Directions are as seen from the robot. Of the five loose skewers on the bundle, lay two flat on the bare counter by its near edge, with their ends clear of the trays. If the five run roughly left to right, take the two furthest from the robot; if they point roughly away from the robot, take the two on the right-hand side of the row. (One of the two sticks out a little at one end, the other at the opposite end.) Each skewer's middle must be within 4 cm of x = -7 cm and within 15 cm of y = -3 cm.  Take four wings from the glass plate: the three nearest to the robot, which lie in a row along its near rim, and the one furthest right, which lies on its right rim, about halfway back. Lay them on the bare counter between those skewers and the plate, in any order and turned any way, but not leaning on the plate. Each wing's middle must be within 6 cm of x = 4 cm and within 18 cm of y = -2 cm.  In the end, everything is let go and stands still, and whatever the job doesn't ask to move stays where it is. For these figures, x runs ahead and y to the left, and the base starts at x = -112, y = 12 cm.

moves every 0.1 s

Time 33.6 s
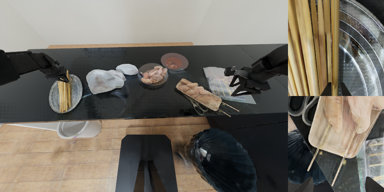C560 R607584305501600501534499594055e644528240 L362615345500600500590500544009e386525283

L501502499
L501502499
L501502498
L501502499
L501502499
L501502499
L501502499499500500491
L501502499499500500491
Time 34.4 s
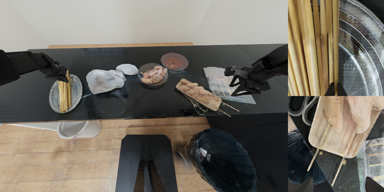C560 R607584305501600501534499594055e644528240 L361615345500600500590500544003e386525283

L502502499
L502502499
L502502499
L502502499
L502502499
L502502499
L502502499
L502502499
L502502499
L502502499
L502502499
L503497501
L504493502
L504475504
L502456504
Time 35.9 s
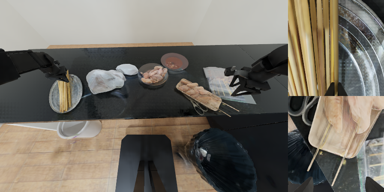C560 R607584305501600501534499594055e644528240 L364612345500600498590500544003e385523283

L500439506502503500498
L491433499503503501498
L503444491502509501498
L522453486502517500498
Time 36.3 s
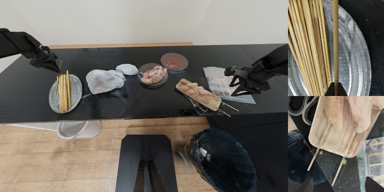C560 R607584305501600501534499594055e644528240 L367591346500600499594501535003e381511276

L534473484501518500498
L536487484501515499498
L533495482500514500498
L530493482501513500498
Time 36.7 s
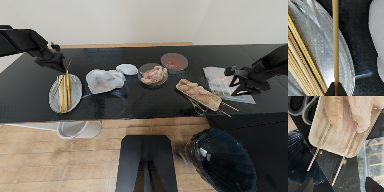C560 R607584305501600501534499594055e644528240 L381588341500600498599500515003e378507271

L529491484501512500498
L529492484501513500498
L531492485501513500498
L529492484502512500498
